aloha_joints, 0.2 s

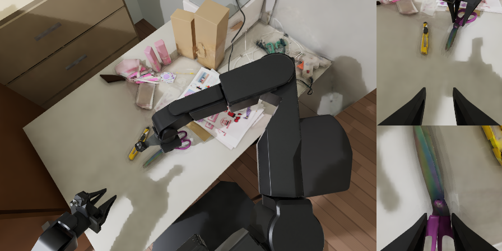R joints -107 39 110 -107 -99 14 69, 498 -117 37, -2 14 -99, 98 -20 -5, 34. L joints 76 -64 -72 124 89 -9 -46, 469 129 97, 30 -73 -61, -93 -37 0, 38. Torso joints 220. Base. Camera 260 -96 722, 34 -17 -92, -62 -78 -9
[1.324, -1.123, -1.253, 2.170, 1.557, -0.160, -0.801, 0.38, -1.860, 0.673, 1.925, -1.867, -1.733, 0.243, 1.212, 0.34, 0.220, 0.000, 0.000, 0.000]

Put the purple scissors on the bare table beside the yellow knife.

[1.324, -1.123, -1.253, 2.170, 1.557, -0.160, -0.801, 0.38, -1.846, 0.646, 1.920, -1.829, -1.705, 0.339, 1.210, 0.00, 0.220, 0.000, 0.000, 0.000]
